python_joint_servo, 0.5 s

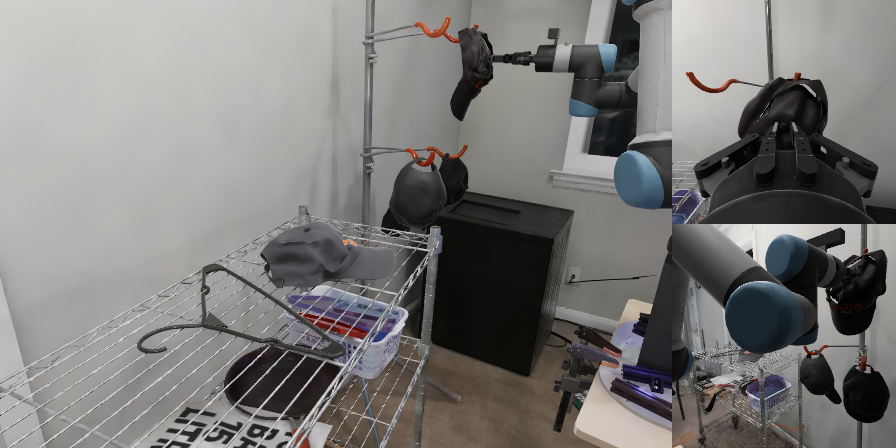R joints -235 -71 114 -222 -23 0, 597 -221 410, 98 21 0, 21 -98 0, 19. Camera 38 1210 406, 60 -72 -34, -77 -64 0
arm.servo_j([-4.100, -1.240, 1.982, -3.880, -0.402, -0.004])
arm.gripper.move(0.019)

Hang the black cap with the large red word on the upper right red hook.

arm.servo_j([-4.085, -1.210, 1.986, -3.911, -0.416, -0.003])
arm.gripper.move(0.000)
